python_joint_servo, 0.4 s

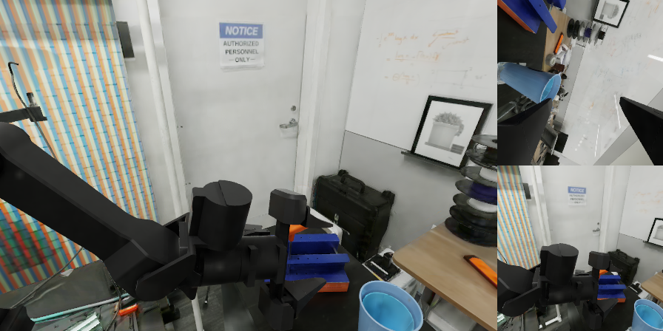R joints -13 94 37 42 -3 -110, 444 -93 224, 95 -16 -25, 29 28 91, 85. Camera 214 -290 511, 42 80 -43, 88 -48 -2
arm.servo_j([-0.223, 1.637, 0.641, 0.738, -0.050, -1.922])
arm.gripper.move(0.085)

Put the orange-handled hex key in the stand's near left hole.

arm.servo_j([-0.179, 1.655, 0.613, 0.742, -0.086, -1.491])
arm.gripper.move(0.086)
